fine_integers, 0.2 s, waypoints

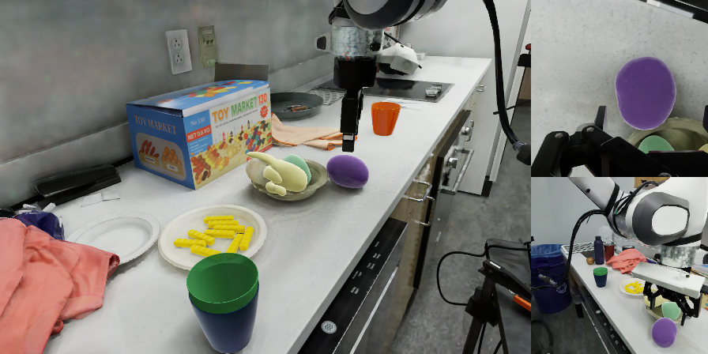R 487 -204 96, 0 0 -100, -9 100 0, 88. Camera 377 459 361, 37 -81 -45, -92 -39 -4
48733,-20383,9552,1466,-31336,4,8791

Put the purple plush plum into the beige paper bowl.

48958,-20425,6538,3726,-31220,-15,8793
